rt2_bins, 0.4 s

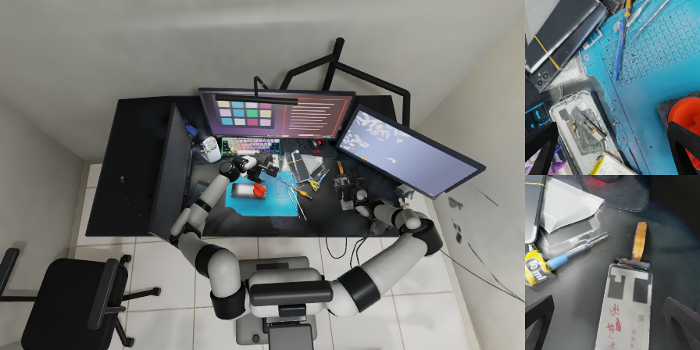R 423 -322 99, 69 16 -71, 24 -97 1, 89. L 501 23 107, 5 -50 -87, -85 44 -30, 89. Camera 15 57 1248, 38 -1 -93, -5 -100 -1

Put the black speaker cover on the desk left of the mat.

0 128 128 128 128 128 128 0 158 118 109 143 153 199 2
